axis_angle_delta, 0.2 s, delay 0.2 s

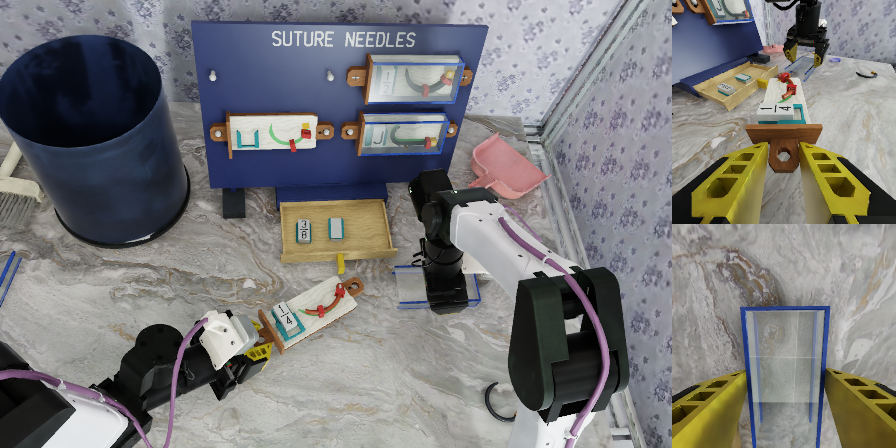R 369 -283 32, 3 -25 -97, -100 -5 -1, 70. L 261 24 56, 49 -80 -34, -85 -52 1, 28. Camera -1 2 841, 51 -11 -85, -4 -99 11

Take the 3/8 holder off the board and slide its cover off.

right position: -0.1 0.1 0.0; rotation: -0.09 1.00 -0.01 0.6; gripper: 8.5
left position: 0.0 0.0 0.0; rotation: 0.22 0.75 -0.62 0.1; gripper: 1.4
